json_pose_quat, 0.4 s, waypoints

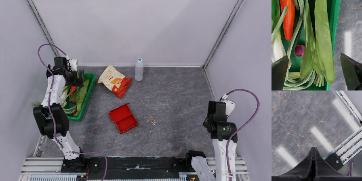R 152 -377 234, 50 -48 -72, -62 -78 9, 0. L 436 374 173, 56 -4 -83, -6 -100 1, 85. Camera -160 16 981, 56 -2 -83, 0 -100 2
{"right": {"position": [0.152, -0.377, 0.234], "rotation": [0.163, 0.880, -0.292, 0.337], "gripper": 0.000}, "left": {"position": [0.436, 0.374, 0.173], "rotation": [0.012, 0.956, -0.029, 0.293], "gripper": 0.085}}

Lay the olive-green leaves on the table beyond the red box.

{"right": {"position": [0.153, -0.405, 0.259], "rotation": [0.145, 0.854, -0.314, 0.389]}}
